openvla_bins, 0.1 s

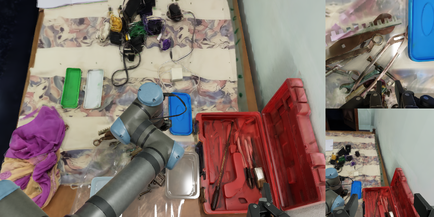R 200 121 414, 17 -50 85, 98 7 -16, 88. L -31 89 1105, 3 42 91, 100 -1 -3, 24. Camera 1153, 0 -42 -91

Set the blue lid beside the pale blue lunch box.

128 128 128 128 128 128 255 141 115 135 128 127 129 69
